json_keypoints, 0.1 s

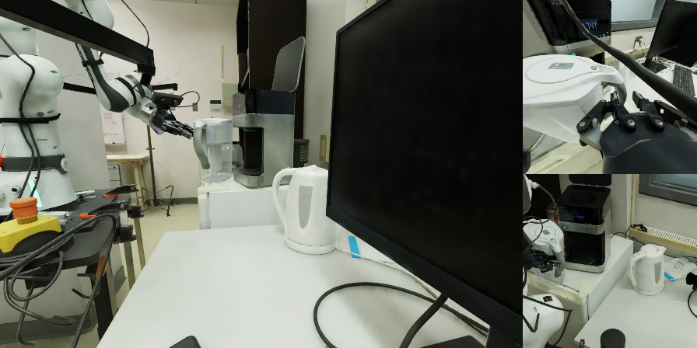R 424 104 195, 70 -59 -40, -65 -76 0, 40. Camera 364 -817 221, 34 92 -19, 94 -34 0
{"arm": {"points": [340.3, 175.2, 243.3, 443.2, 126.5, 195.0, 404.3, 81.2, 194.8]}}

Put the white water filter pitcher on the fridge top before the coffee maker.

{"arm": {"points": [353.8, 165.8, 244.7, 456.6, 119.6, 193.7, 418.6, 73.5, 193.9]}}
